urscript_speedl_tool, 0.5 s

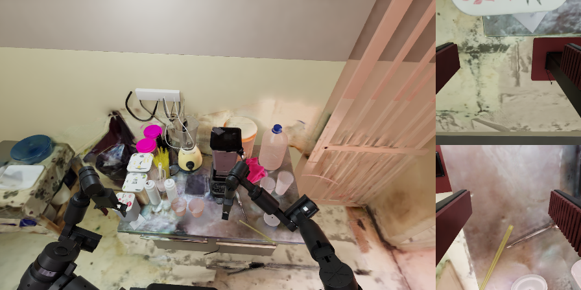R 60 1084 514, -3 99 13, 17 -12 98, 70. L -502 1047 471, -1 100 -2, 100 1 -8, 86. Camera 1228, 1 74 68, 100 -2 0

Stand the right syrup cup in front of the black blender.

speedl(in_tool([0.241, -0.020, 0.027, -0.06, 0.09, -1.04]), a=5) # right
rq_move(67) # right
speedl(in_tool([0.000, 0.000, 0.000, 0.00, 0.00, 0.00]), a=5) # left
rq_move(0) # left
